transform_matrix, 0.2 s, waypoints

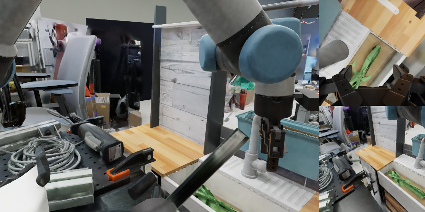R 609 -236 247, 4 -4 -100, -77 -64 -1, 75. Camera 138 -472 505, 55 79 -28, 82 -57 0
matrix: 0.635 -0.771 0.042 0.609 -0.770 -0.637 -0.039 -0.236 0.057 -0.007 -0.998 0.247; gripper: 0.075

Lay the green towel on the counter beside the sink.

matrix: 0.562 -0.824 0.067 0.603 -0.822 -0.566 -0.062 -0.236 0.089 -0.020 -0.996 0.251; gripper: 0.070
